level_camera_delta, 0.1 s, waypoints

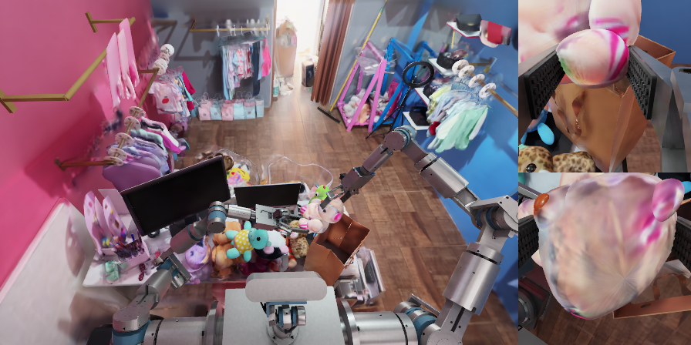R 271 840 570, -35 94 0, 86 32 41, 88. L 173 908 521, 93 36 2, 2 -1 -100, 45. Camera 1290, -1 75 66, 100 1 0

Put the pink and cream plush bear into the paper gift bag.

R499499499500499501480 L501496501501499499483
